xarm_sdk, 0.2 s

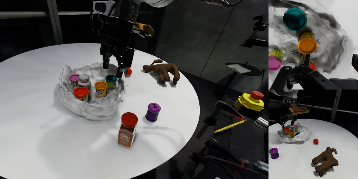R 575 188 132, -3 20 -98, -99 13 6, 74. Camera 278 477 366, 45 -68 -58, -77 -63 14
arm.set_servo_cartesian([575.0, 187.7, 132.3, 176.7, 11.5, -98.0])
arm.set_gripper_position(752)

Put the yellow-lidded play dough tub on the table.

arm.set_servo_cartesian([615.1, 201.2, 115.2, 178.2, 3.9, -105.3])
